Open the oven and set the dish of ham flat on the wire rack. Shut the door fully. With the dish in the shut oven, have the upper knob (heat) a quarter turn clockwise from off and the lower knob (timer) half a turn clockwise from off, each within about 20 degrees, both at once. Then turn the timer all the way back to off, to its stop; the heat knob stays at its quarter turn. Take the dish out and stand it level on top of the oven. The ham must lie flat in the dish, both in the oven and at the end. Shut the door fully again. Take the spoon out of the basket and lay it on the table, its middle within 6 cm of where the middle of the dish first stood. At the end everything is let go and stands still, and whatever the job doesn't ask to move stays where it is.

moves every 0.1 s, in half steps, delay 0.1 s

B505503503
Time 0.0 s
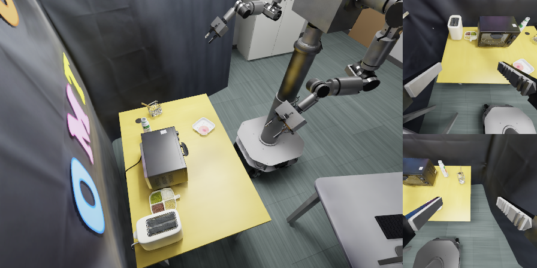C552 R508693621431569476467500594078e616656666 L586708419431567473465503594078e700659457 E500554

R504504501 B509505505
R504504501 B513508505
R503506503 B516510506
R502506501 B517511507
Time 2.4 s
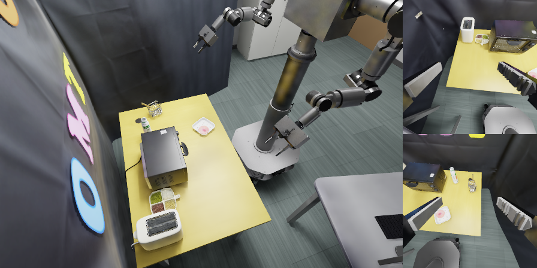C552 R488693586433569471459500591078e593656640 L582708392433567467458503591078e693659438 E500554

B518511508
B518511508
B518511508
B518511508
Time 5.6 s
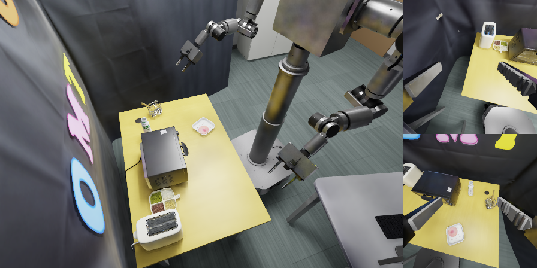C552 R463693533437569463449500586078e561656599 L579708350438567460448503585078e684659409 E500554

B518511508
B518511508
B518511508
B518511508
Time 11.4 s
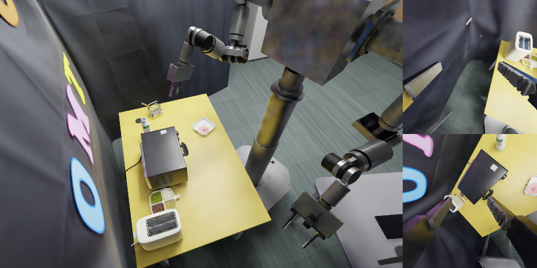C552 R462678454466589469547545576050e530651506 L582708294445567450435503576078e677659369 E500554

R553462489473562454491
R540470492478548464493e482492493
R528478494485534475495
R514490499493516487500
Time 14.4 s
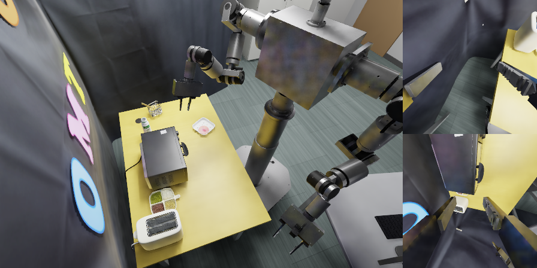C552 R474704452483591461591530529038e529681498 L582743294445567450435503576078e677693369 E500554

R500536500e500536500 L500536500e500536500
R500536500e500536500 L500536500e500536500
R500536500e500536500 L500536500e500536500
R500536500e500536500 L500536500e500536500
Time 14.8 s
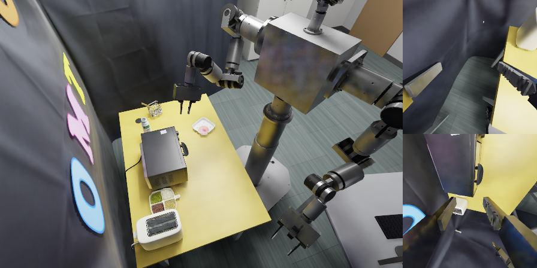C552 R474711452483591461591530529038e529688498 L582749294445567450435503576078e677700369 E500554

R500536500e500536500 L500536500e500536500
R501536498e500534500 L500534500e500536500
R500536500e500534500 L500534500e500534500
R500534500e500534500 L500536500e500536500
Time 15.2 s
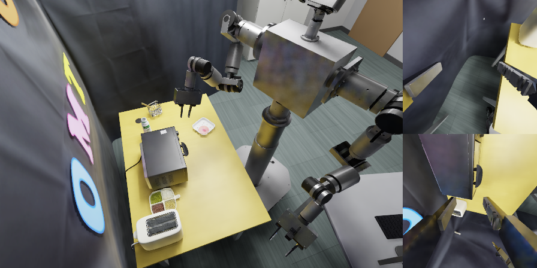C552 R474718452483591461591530529038e529696498 L582757294445567450435503576078e677707369 E500554

R500534500e500536500 L500536500e500536500
R500536500e500536500 L500536500e500536500
R500536500e500536500 L500536500e500536500
R500536500e500536500 L500536500e500536500
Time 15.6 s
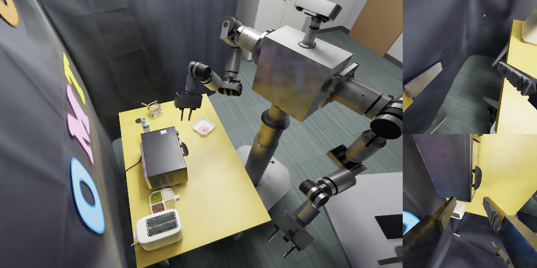C552 R474724452483591461591530529038e529702498 L582763294445567450435503576078e677714369 E500554

R500536500e500536500 L500536500e500536500
R500536500e500536500 L500536500e500536500
R500536500e500536500 L500536500e500536500
R500536500e500534500 L500536500e500536500
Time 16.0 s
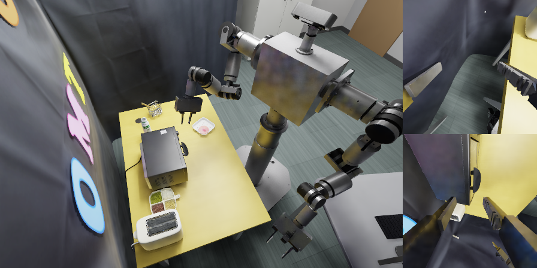C552 R474732452483591461591530529038e529710498 L582771294445567450435503576078e677721369 E500554

R500536500e500534500 L500534500e500534500
R500534500e500534500 L500534500e500536500
R500534500e498536499 L500536500e500536500
R500536500e500536500 L500536500e500536500
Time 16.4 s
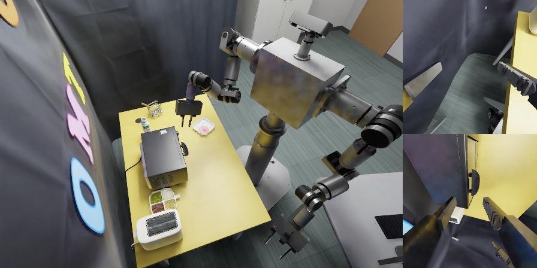C552 R474739452483591461591530529038e529716498 L582777294445567450435503576078e677728369 E500554

R500536500e500536500 L500536500e500536500
R500536500e500536500 L500536500e500536500
R500536500e500536500 L500536500e500536500
R500536500e500534500 L500536500e500534500
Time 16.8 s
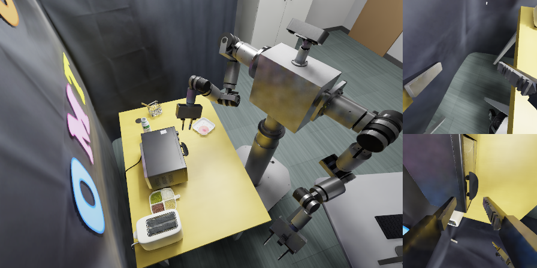C552 R474746452483591461591530529038e529724498 L582785294445567450435503576078e677735369 E500554

R500536500e500534500 L500536500e500534500
R500536500e500536500 L500534500e500536500
R500536500e498536499 L500534500e500536500
R500534500e500536500 L500536500e500536500
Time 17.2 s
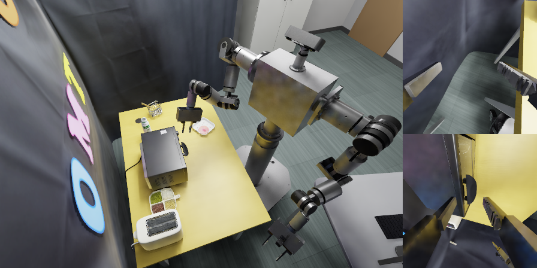C552 R474753452483591461591530529038e529730498 L582792294445567450435503576078e677742369 E500554

R500536500e500534500 L500536500e500536500
R501536498e500536500 L500536500e500536500
R501524498e500524500 L500524500e500524500
R500512500e500512500 L500512500e500512500
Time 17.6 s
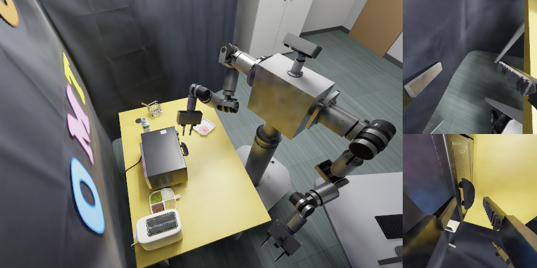C552 R474760452483591461591530529038e529737498 L582798294445567450435503576078e677749369 E500554

R500506500e498506499 L500504500e501506498
R500506500e498506499 L500504500e501508498
R500506500e498508496 L501506498e500510500
R500504500e497508495 L500506500e500512500
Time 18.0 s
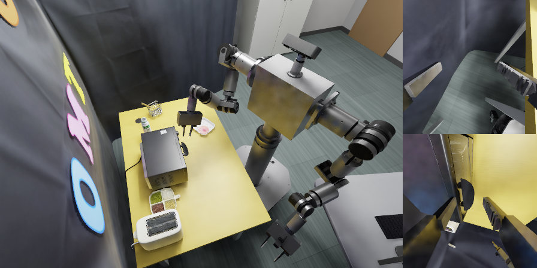C552 R474761452483590461591530529038e530738499 L582799294445567450435503576078e677750369 E500554

R500506500e498508499 L500506500e500510500
R500506500e500506500 L500504500e500506500
R500506500e498506499 L500506500e500508500
R500506500e498508496 L500506500e500510500
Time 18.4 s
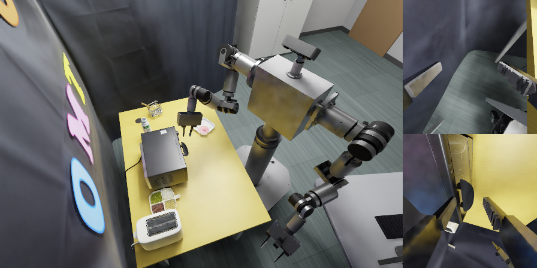C552 R474762452483590461591530529038e530739499 L582800294445567450435503576078e677751369 E500554

R500506500e498510496 L500506500e500512500
R500508500e498508499 L502508501e500510500
R500504500e498506499 L500504500e500506500
R500506500e498508499 L500506500e501508498
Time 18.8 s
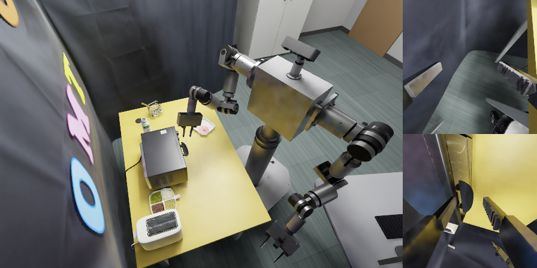C552 R474763452483591461591530529038e530740499 L582801294445567450435503576078e677752369 E500554

R500506500e500508497 L500506500e501510498
R500506500e498510496 L500506500e500512500
R500508500e498508499 L500508500e500510500
R500506500e498506499 L500504500e500508500
